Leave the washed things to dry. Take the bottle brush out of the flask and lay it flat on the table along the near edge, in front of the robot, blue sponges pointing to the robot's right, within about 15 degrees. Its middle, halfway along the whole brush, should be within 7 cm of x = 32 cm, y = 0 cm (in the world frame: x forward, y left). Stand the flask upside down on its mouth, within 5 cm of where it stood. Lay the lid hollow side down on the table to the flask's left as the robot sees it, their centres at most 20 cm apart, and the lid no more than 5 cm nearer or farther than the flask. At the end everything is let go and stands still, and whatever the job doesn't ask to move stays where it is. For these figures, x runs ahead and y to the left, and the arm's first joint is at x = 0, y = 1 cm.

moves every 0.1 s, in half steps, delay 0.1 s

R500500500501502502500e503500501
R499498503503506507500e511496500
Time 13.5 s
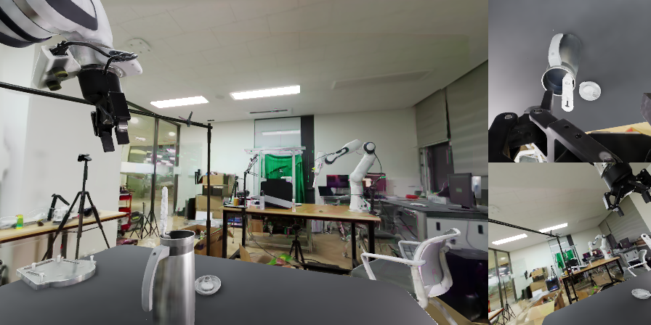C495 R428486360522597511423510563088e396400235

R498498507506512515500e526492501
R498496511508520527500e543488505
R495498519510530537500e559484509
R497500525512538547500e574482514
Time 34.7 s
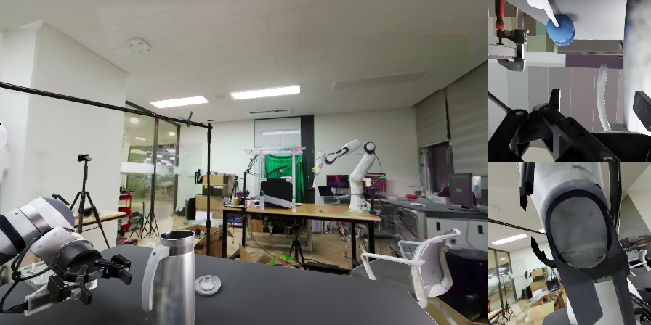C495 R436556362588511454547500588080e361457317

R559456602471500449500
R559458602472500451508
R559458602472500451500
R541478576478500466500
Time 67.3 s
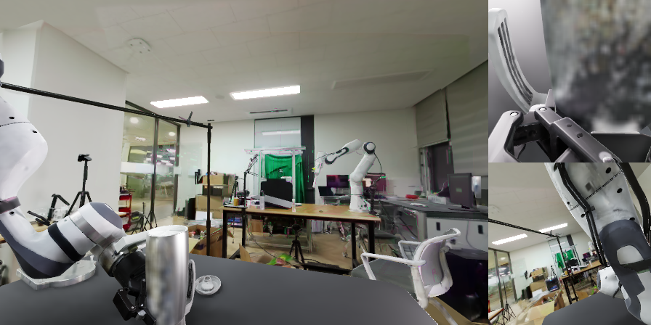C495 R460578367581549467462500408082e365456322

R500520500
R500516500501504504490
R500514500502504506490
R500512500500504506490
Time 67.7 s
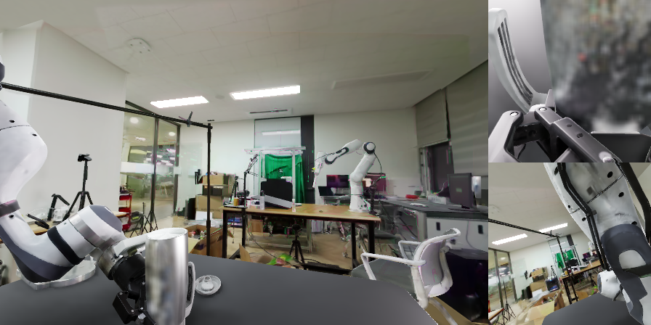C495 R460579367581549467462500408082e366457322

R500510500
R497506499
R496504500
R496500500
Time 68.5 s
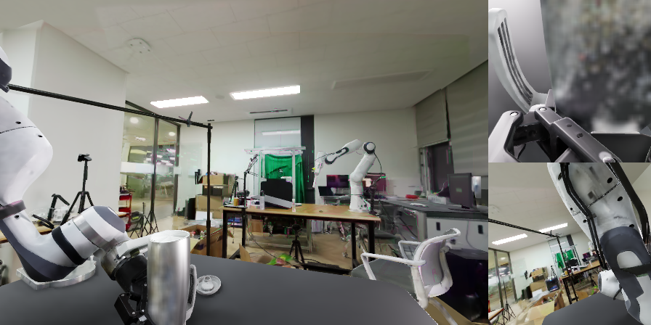C495 R460581367579551465460499408082e367457324

hold
hold
hold
hold
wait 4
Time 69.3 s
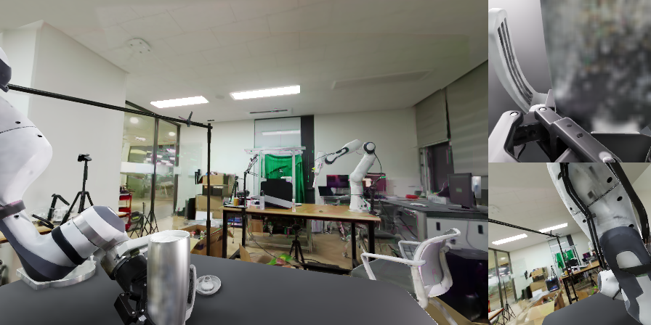C495 R460581367579551466460499408082e367457323

hold
R500498496
R501498497
R501498497502500499514
R501498497501500497507
R501498497501500497507
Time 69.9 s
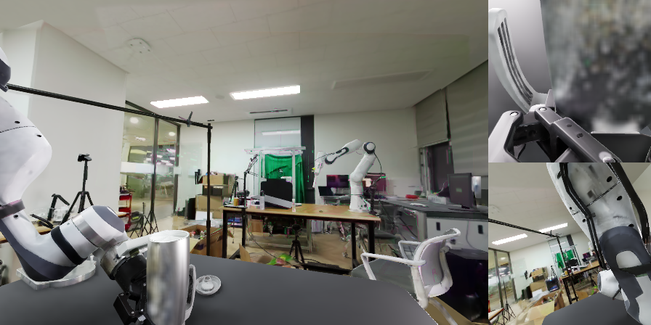C495 R460581367579551466461499408086e367457323

hold
hold
hold
hold
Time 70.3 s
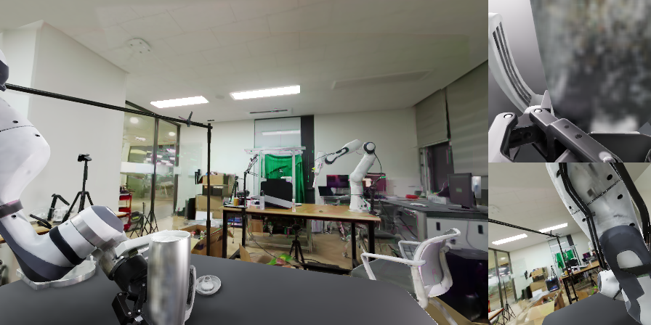C495 R460580367579551466460500408088e366457323

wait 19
R475496514
R449490524
R447488525
R432476524498502501500
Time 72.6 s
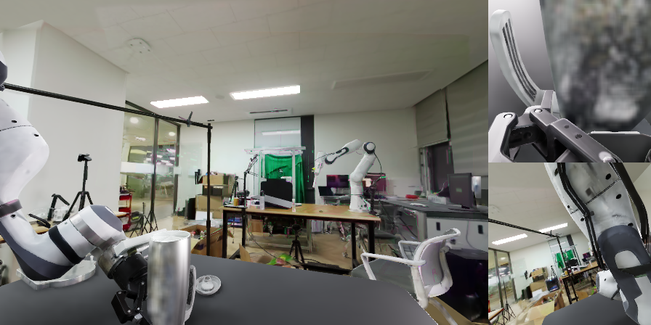C495 R455580370580550468462501407088e365456322

R425464523499504503500
R434426517502508510500
R442388510507510517500
R455354500509510524500
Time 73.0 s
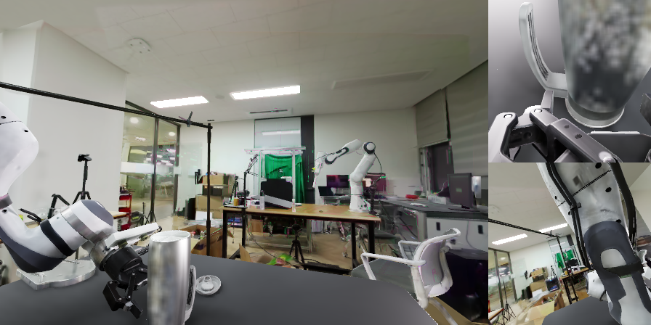C495 R449573375581551470463503407088e364451318

R464334486510510531500
R468330474508510536500e575298423
R467332466506508538500e595300413
R474348467508508542500
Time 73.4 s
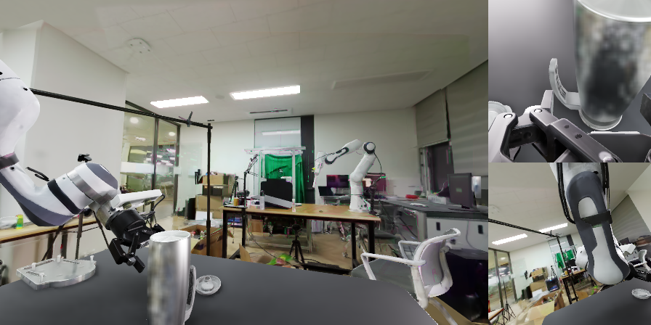C495 R447546380574562473460508409088e370430310

R481358473509506544500
R497380482511504545500
R510394492514504546500
R524420501514504548500
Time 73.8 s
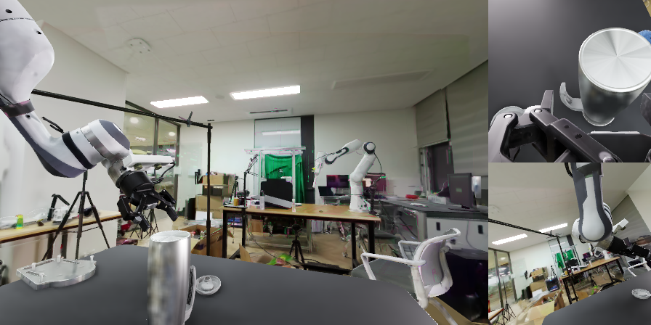C495 R450527381562575477455509411088e384412301

R535438512514502548500
R529460514514500542500
R536474527516500541500
R540484536519500542500
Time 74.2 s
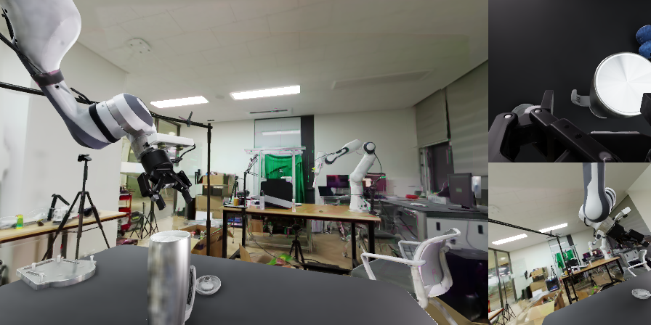C495 R458520383551584480452508413088e395405298

R545486545519500542500
R553490554521498543500
R554492562524498544500
R547494561522498541500
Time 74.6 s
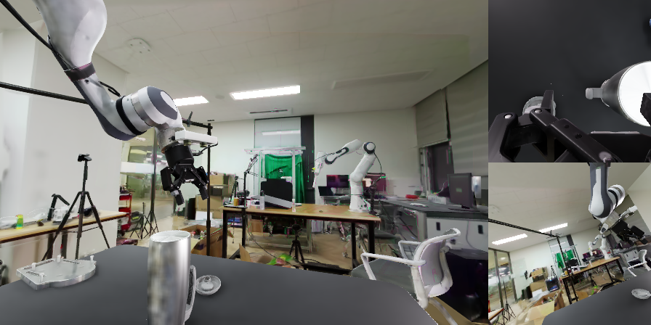C495 R470519389532594489448507415088e404404300

R548504563525500542500
R548516569528500543500
R536518559522498534500
R536536559524498534500
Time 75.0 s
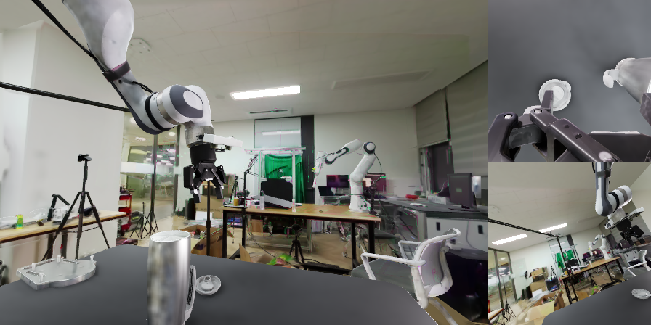C495 R478520395512599499445506417088e412406305

R531554563525498535500
R519548555520498529500
R519562553522498528500
R510572554523498532500
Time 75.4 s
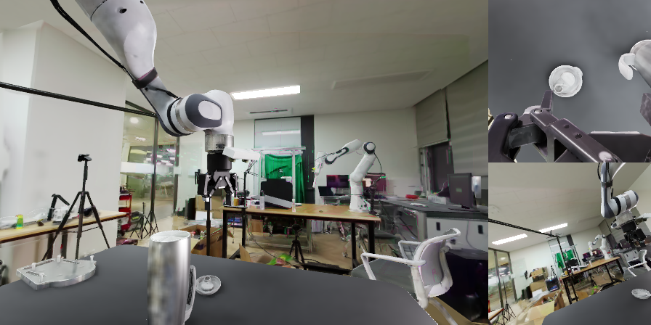C495 R482527399499600507442505418088e417409310

R503568552522498530500
R503576546522498528500
R498582544522500530500
R490588545525500531500
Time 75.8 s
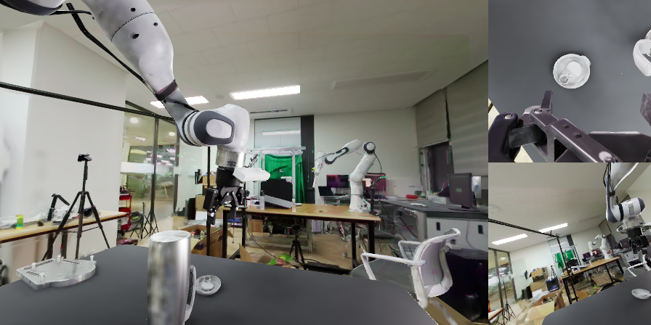C495 R483538403484597517440504420088e423415316

R491566538520498522500
R491568538520498522500
R486570540521498526500
R483580543525498531500
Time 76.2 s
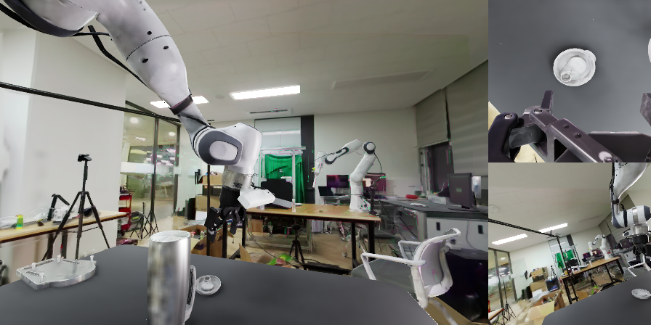C495 R481551406473593525438503422088e430422322

R488566535521498526500
R490572536521498526500
R487574539524500527500
R484578543525500531500
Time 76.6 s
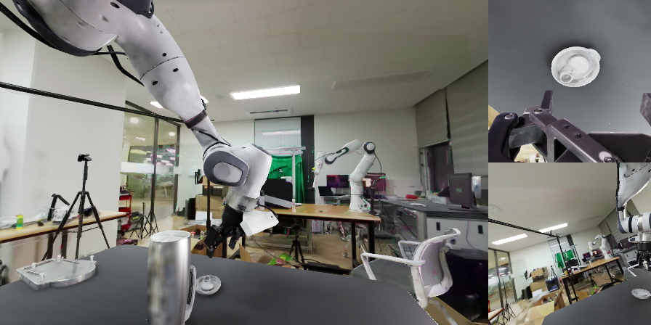C495 R480561407464588531437501423088e436429325

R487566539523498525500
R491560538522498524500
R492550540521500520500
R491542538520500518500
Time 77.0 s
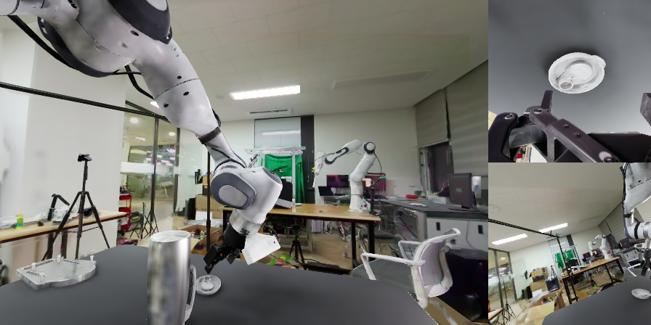C495 R479573409454580538436499423088e444438328

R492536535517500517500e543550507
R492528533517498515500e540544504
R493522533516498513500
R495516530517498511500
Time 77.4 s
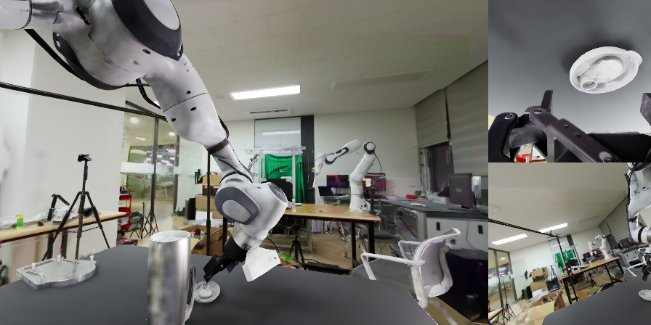C495 R478578410450577540435498424088e448443329

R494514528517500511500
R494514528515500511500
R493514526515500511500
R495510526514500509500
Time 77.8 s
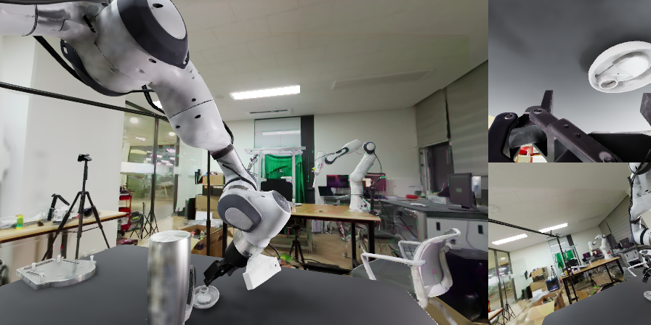C495 R478581411448574542435497424088e450445329

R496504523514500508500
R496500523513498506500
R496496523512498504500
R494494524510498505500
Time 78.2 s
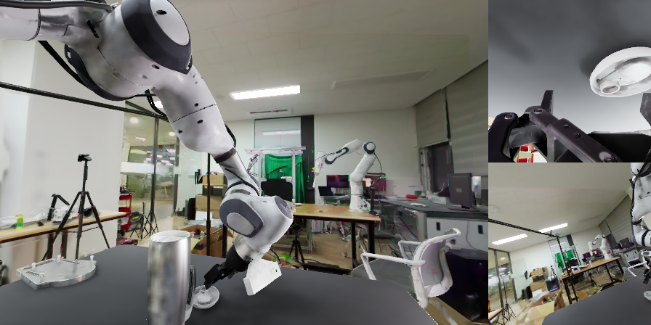C495 R478582411447573543435497424088e451447329

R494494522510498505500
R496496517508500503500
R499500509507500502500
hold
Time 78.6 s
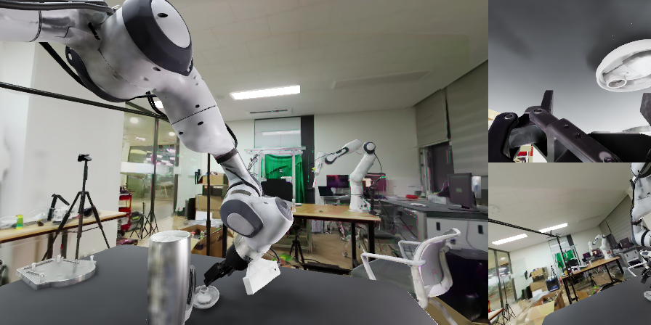C495 R477581414446570546435500424088e452448329

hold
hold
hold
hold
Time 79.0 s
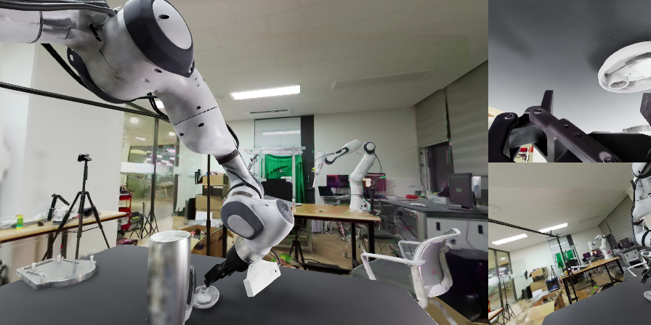C495 R477581414445570546436500424088e453449329

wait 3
R512502472501492504500
R523504444503484507500
R528506435503482507500
R528518423507476512500
R518528424508472514500
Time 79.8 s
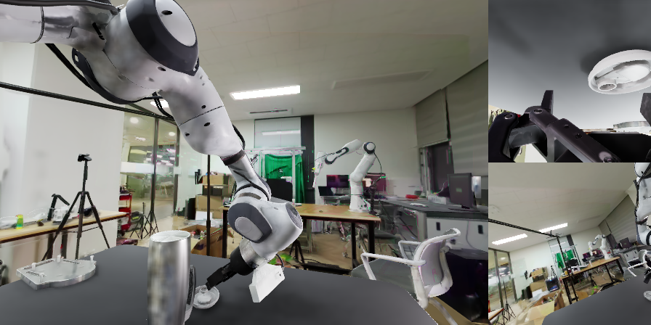C495 R480581406438565545442500419088e457451327

R508530439507474512500
R495540461504480511500
R486542480504484509500
R480536493503486507500
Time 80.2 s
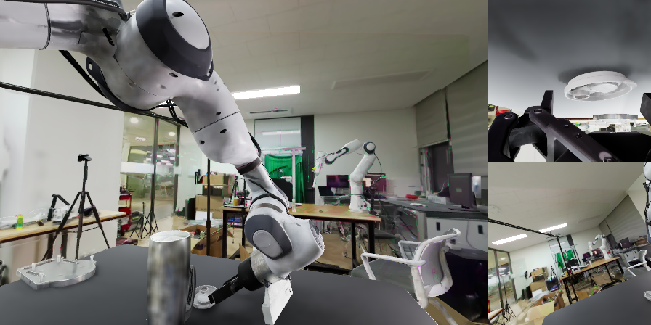C495 R481585400431559543447501415088e462455326

R478530500500490504500
R480522504499492503500
R484514504499494503500e513514495
R490510502e514510492
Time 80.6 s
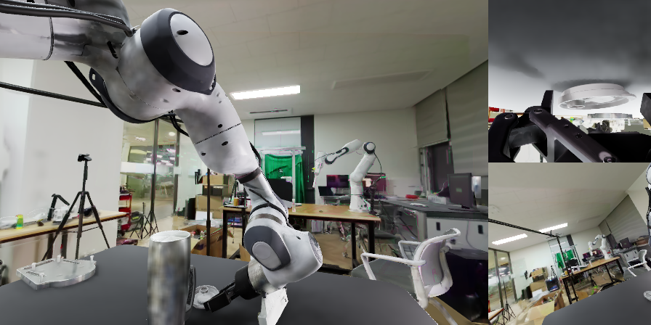C495 R477588401429556542449501414088e463459326

R492508501
R496510500
R492514501496496495500
R489514500494496496500
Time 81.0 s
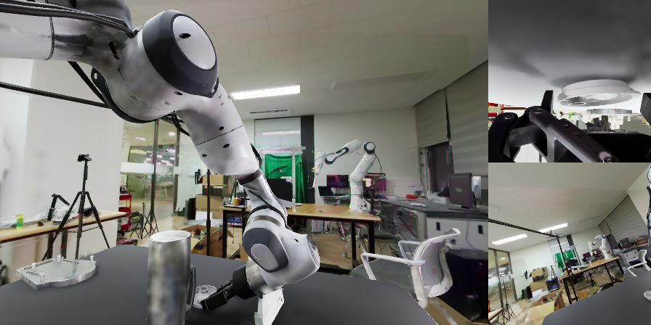C495 R474588402427554543450501413088e464460325

R495516498493496494500
R500516494493496494500
R503518492493498494500
R503516492493498494500
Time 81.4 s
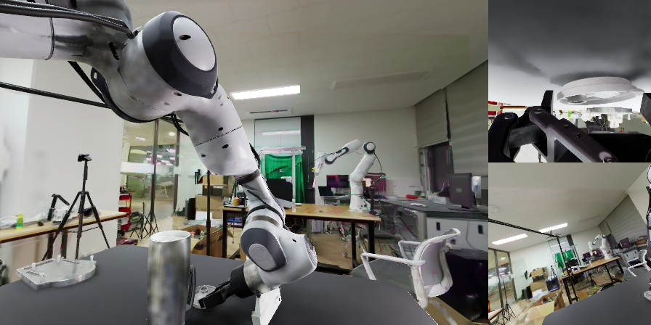C495 R474588403427553543450501413088e464460325

R503516492493498494500
R502514493493498494500
R500508496495498498500
R499504498
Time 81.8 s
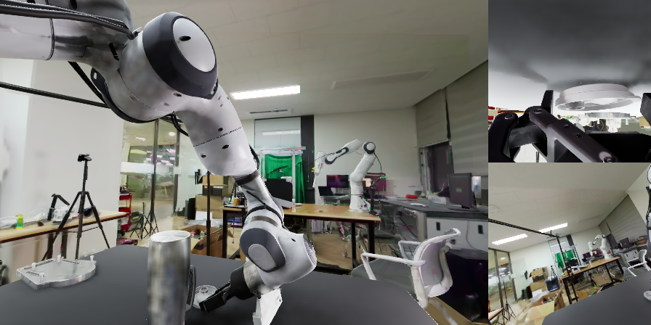C495 R474590402428556540451500413088e464460325

hold
hold
hold
R492500507
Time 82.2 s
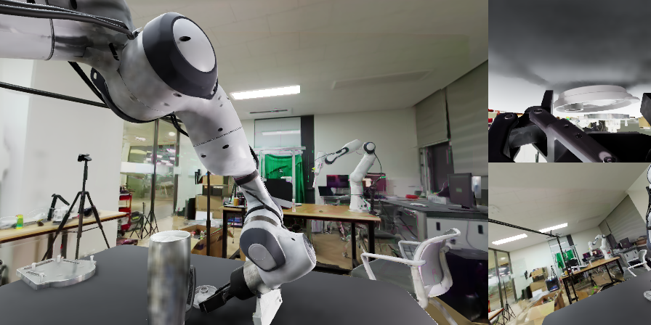C495 R474590402428556540451500413088e463460326

R483500511
R484500515
R489500517
R498500518
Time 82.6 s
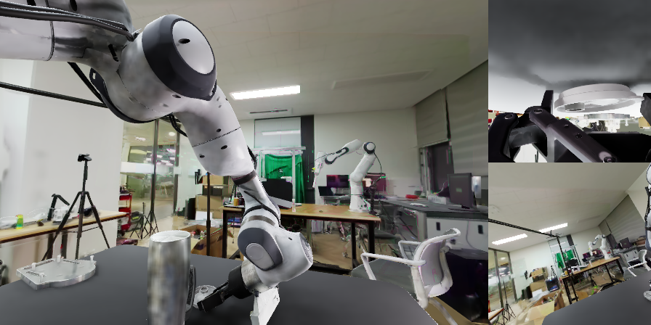C495 R472590403428557539452499412088e463460326

R507500519
R507500517
R504502516
R495502515
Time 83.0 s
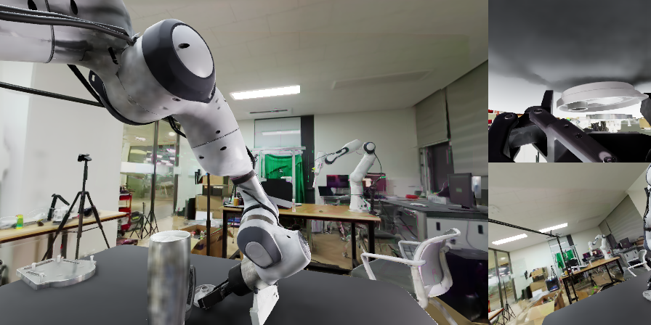C495 R473590406428557540451499413088e462461327

R488500513e505500496
R487500510e505496496
R487498510
R488496507
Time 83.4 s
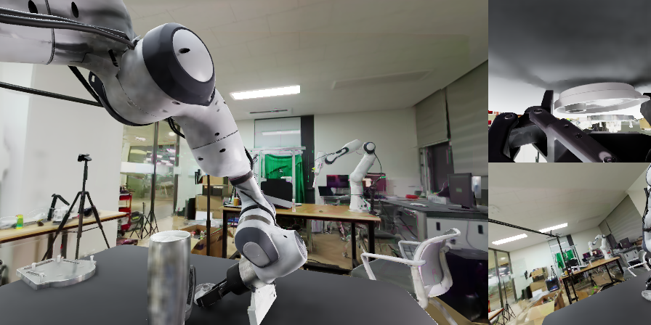C495 R470590408428557539452499412088e462462327

R491496504
R496496500
R497496499
R499496496
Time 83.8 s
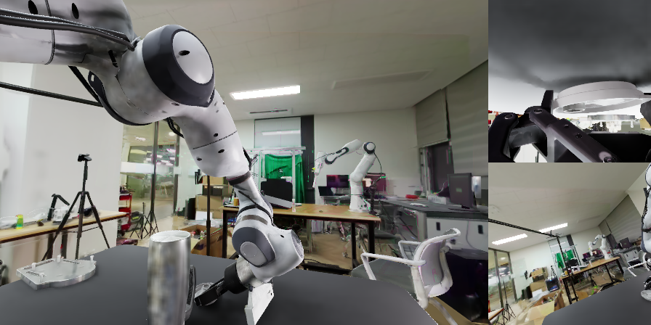C495 R469590409428557539452499412088e462462327

R500496496
R500496496
R500496496
R499496496
R497496497
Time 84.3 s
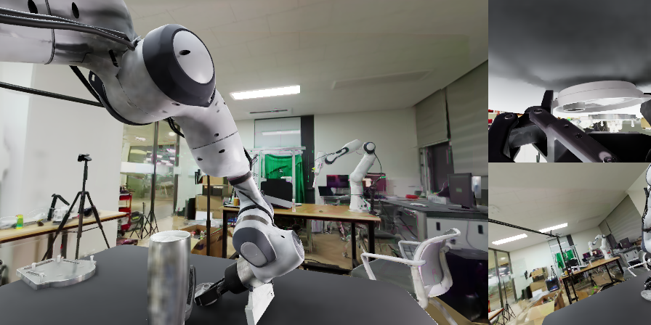C495 R470590409428556540451499413088e463462327

R497496497
R497496497
R499496498
R499496498
R499496498
R499496498
R499496498
R500496500
hold
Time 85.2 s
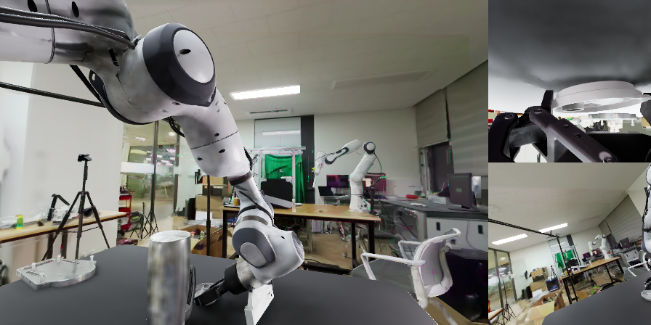C495 R469590408428556540451499413088e463461327

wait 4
R508502503
R515502505
R517502506
R523502508
R526502511
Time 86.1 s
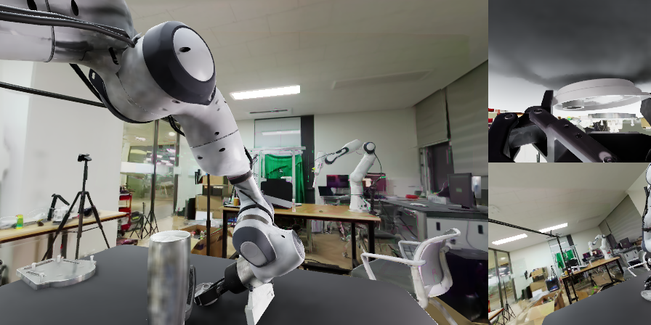C495 R470589408428557540451500413088e463461326

R528502512
R523504510
R515506511498504501500
R506508510499508503500
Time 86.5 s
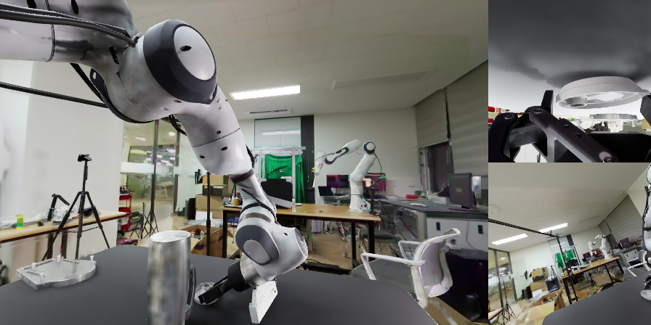C495 R472588409429557541451501413088e463461326

R503508512499512503500
R499508513499516503500
R498506511499514503500
R497502510500510504500e507500495
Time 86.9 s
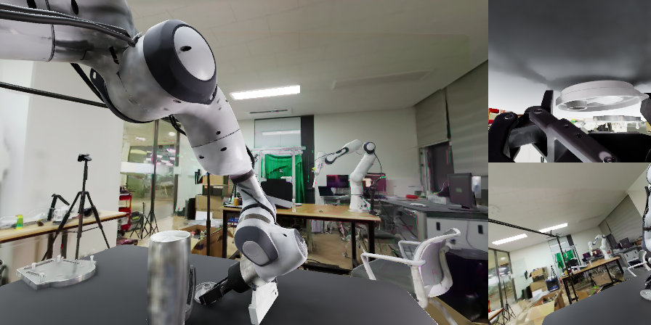C495 R472590409430558543448501414088e463461326

R500498511500508504500e509500494
R502494510500508504500
R505494507500506504500
R504496505
